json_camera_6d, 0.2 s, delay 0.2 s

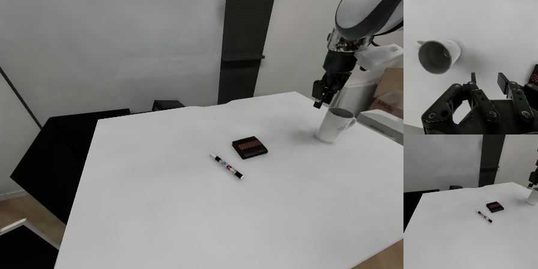R 410 -107 552, 11 76 64, -89 37 -29, 45. Camera 427, 2 -79 -61
{"arm": {"position": [0.410, -0.107, 0.552], "rotation": [0.453, 0.539, -0.710, -0.885, 0.367, -0.287], "gripper": 0.045}}

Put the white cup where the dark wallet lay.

{"arm": {"position": [0.463, -0.114, 0.562], "rotation": [0.507, 0.524, -0.684, -0.859, 0.368, -0.355], "gripper": 0.040}}
